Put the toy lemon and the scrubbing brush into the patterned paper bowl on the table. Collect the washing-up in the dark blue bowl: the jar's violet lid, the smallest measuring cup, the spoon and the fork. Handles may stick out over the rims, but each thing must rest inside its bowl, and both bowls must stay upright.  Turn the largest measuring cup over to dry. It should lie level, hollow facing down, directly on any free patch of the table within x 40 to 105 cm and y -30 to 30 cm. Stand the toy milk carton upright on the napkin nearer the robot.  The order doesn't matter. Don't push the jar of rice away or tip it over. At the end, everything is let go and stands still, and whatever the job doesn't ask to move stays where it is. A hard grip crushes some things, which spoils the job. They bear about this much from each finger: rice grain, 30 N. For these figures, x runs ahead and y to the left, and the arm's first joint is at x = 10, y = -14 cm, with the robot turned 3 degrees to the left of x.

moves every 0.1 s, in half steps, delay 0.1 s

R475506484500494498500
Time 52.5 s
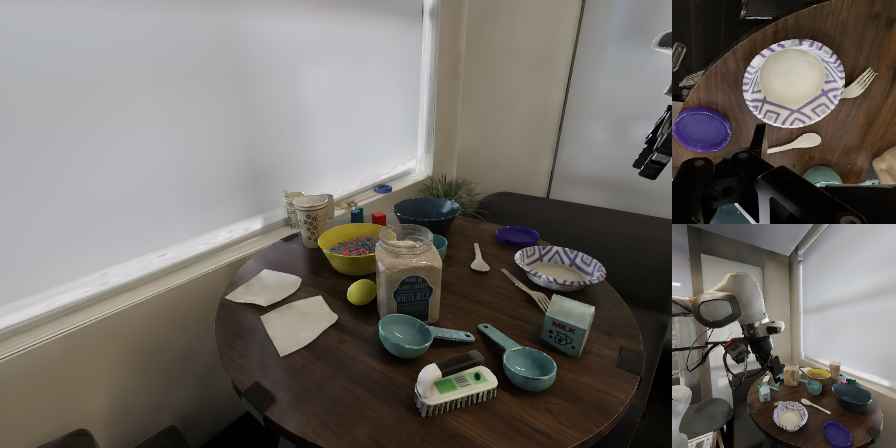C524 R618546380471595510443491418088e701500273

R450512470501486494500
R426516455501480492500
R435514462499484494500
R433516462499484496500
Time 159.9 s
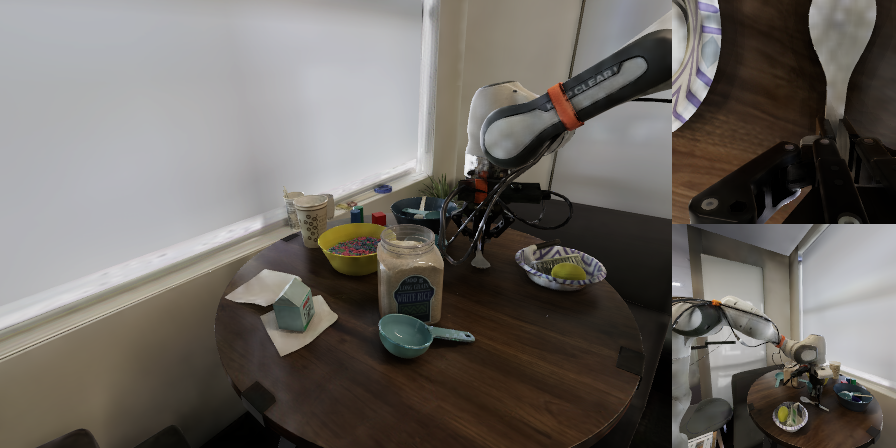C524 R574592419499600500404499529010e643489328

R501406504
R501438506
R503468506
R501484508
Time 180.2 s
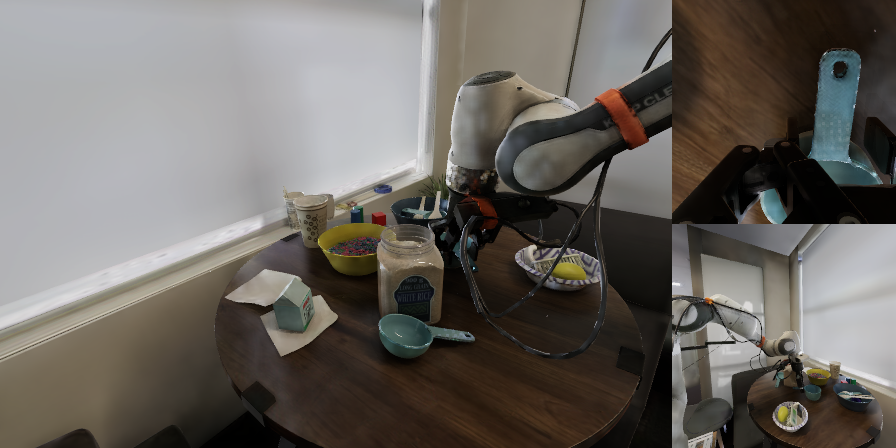C524 R556589399501596526401504490050e647485317

R513494478546500509500
R513494480546500509500
R511494482544502509500
R510494484544502509500
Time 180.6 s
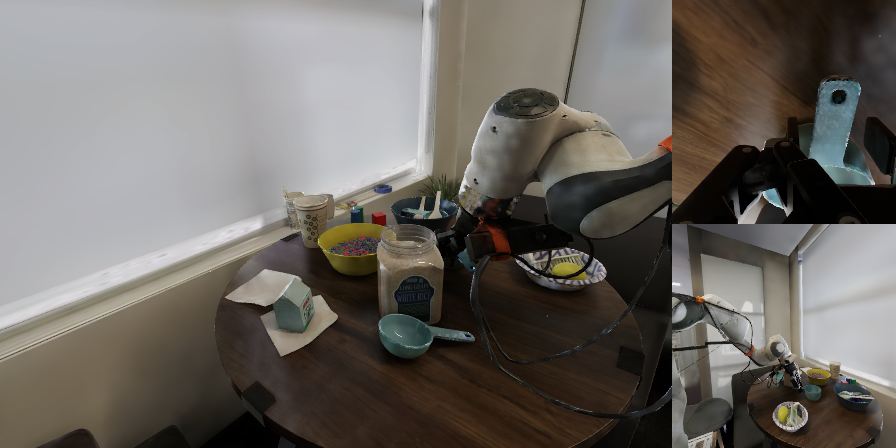C524 R556589397498587550401503490050e651484312

R508492489544502509500
R509492490546502509500
R509492492546502509500
R512490496546502509500
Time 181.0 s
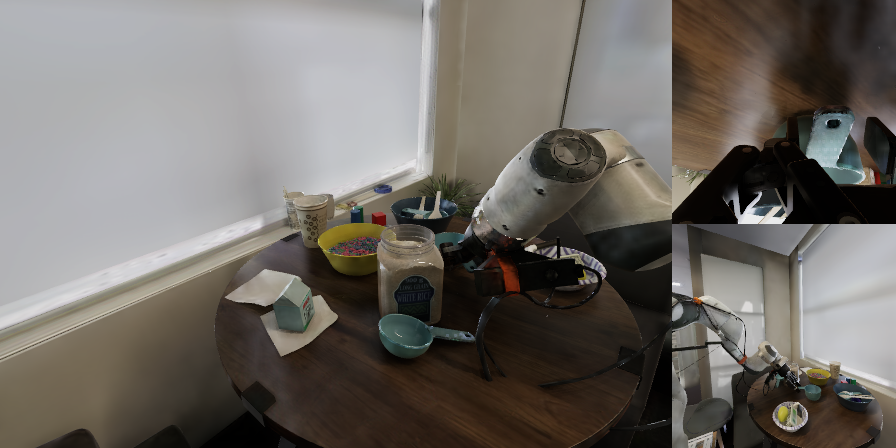C524 R556589395494572569401502490050e653484309

R512486500548504506500
R512482500550504506500
R509484503535504504500
R507488503521504503500
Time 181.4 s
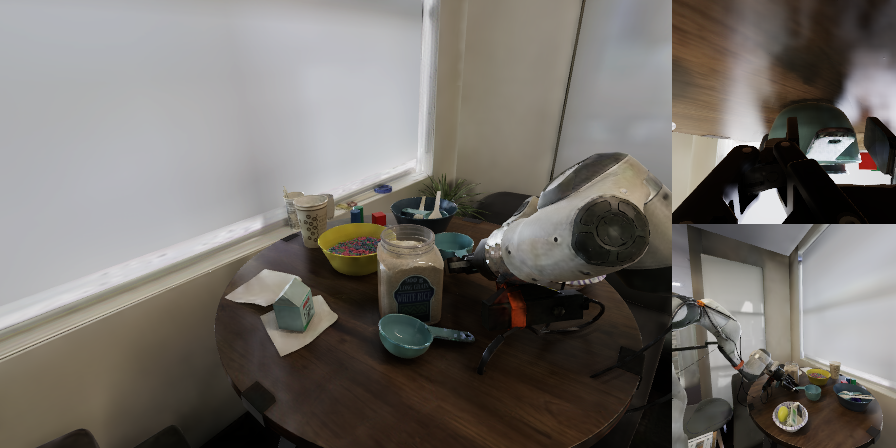C524 R557589393492555583401501490050e652484308

R503488508511504502500
R502488512508504501500
R502488510506504501460
R502490510506504499460
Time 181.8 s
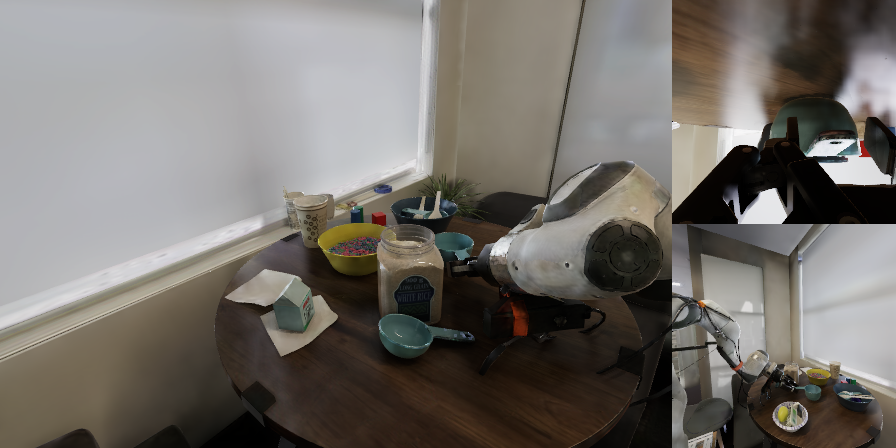C524 R557588393492552585400500490048e652484308

R499492506504502499460
R497494505504500499462
R496496503502500500472
R496498503500500500477
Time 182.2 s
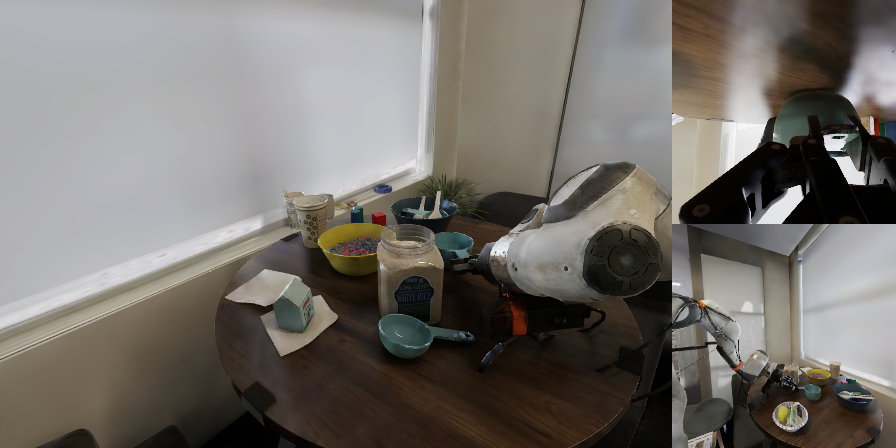C524 R558587394493551586400501491023e652484308

R496500503500500500477
R497500505500500500477
R499500504
hold
hold
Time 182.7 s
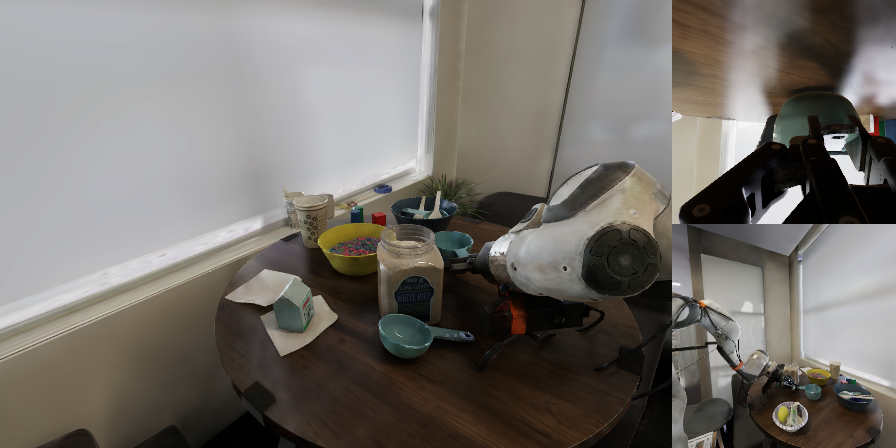C524 R558587394493550586400500491023e652484308

hold
R498488500
R498472498
R500448498
R504426497
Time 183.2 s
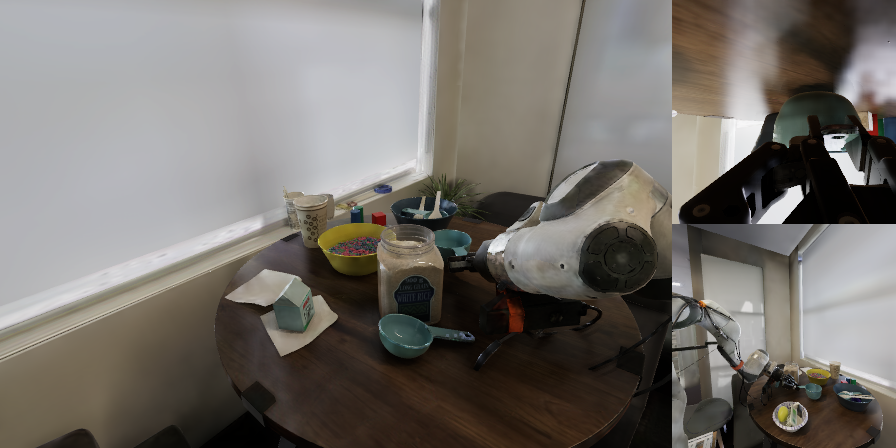C524 R556586395492550586400500491023e652484307

R509406494
R515394491
R516420489
R518452489
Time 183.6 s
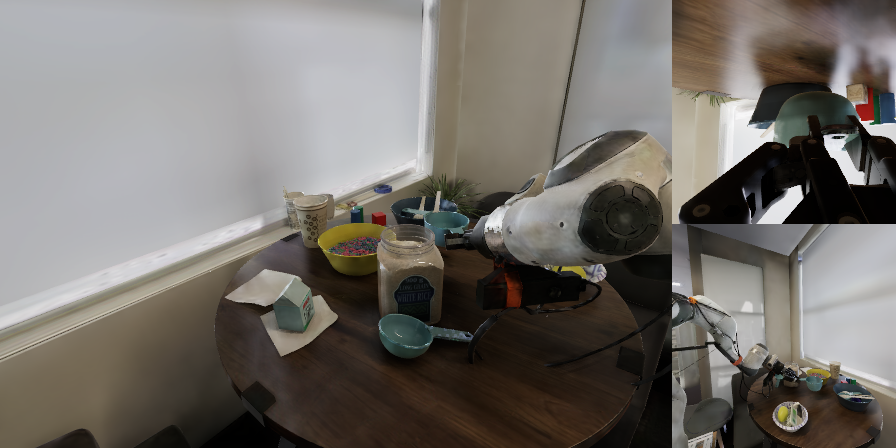C524 R555574396492549587400499491023e656483305

R518482489
R517498491495502497490
R516504489495502495490
R516504489495502495490
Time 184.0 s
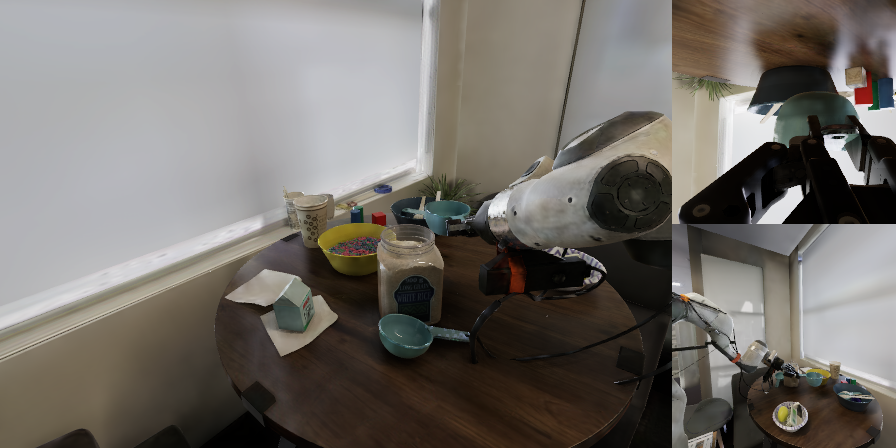C524 R555570395492549587400499491023e659483303

R515500491
R511498492
R509496494
R508496497
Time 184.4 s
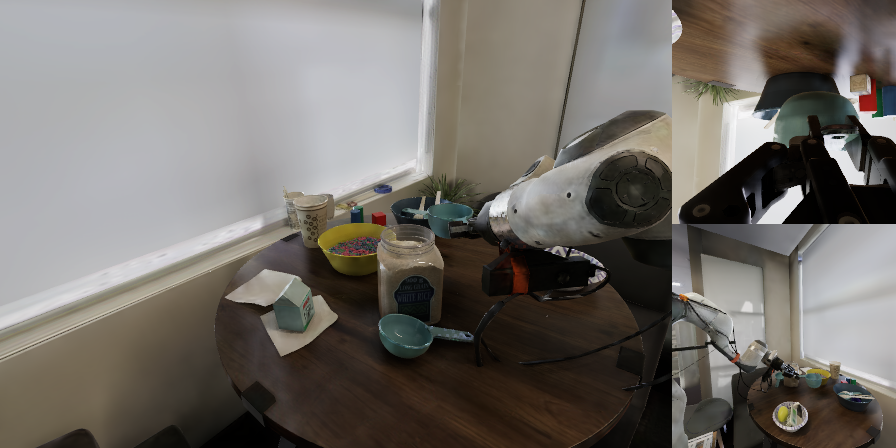C524 R557570395493551586400501492023e660483302

R504498497
hold
hold
hold
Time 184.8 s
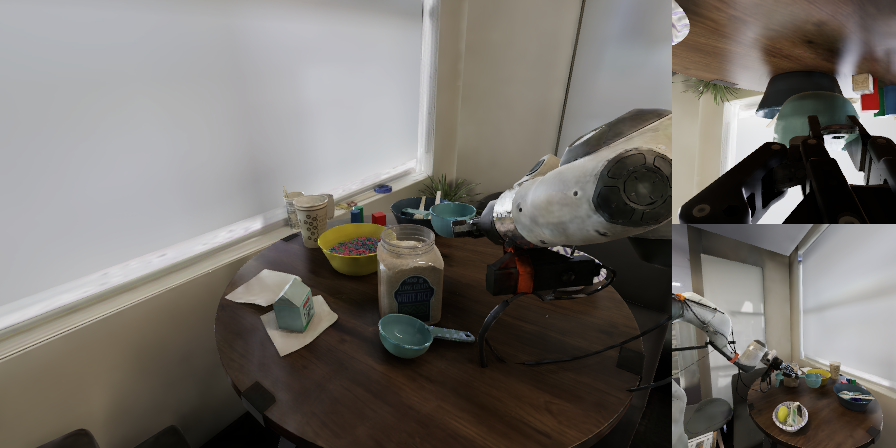C524 R558570394493550586400501491023e661483302

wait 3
R498500502485502505490
R500498502469506509490
R499492504458506513490
R493484509454506516490
R492482511452506518490
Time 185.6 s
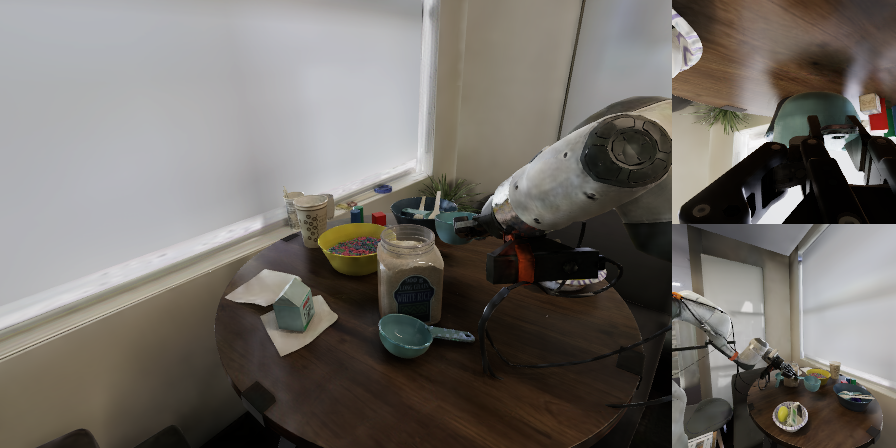C524 R560571393496565576400496498023e663483302

R489484510452504518490
R487486510452504518490
R486488510452506518490
R486488512454506518490
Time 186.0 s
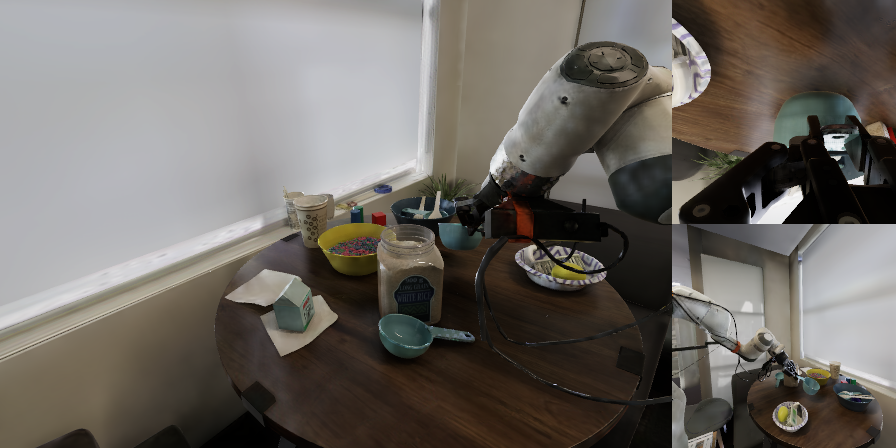C524 R560570393494581559401490503023e665483302

R486488514454508516490
R490488516454508516490
R491490518454510514490
R489490520453510512490
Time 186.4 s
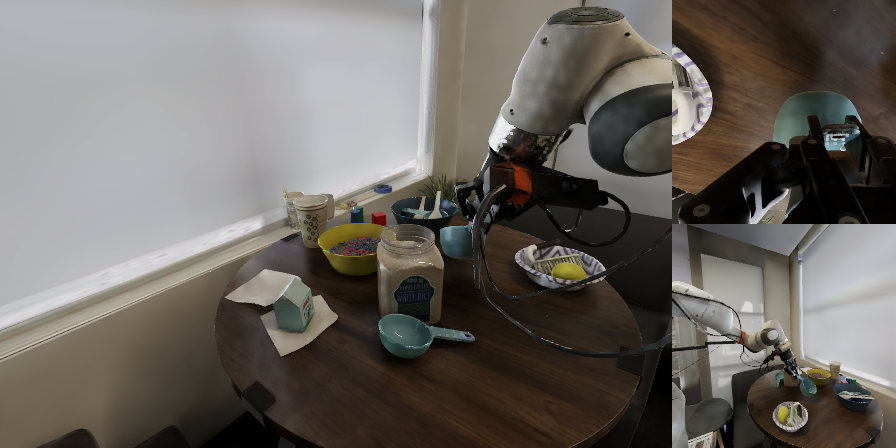C524 R561568392487593533402482512023e666483305

R489492522453510512490
R488492524453510510490
R488492526453512510490
R488492526453512510490
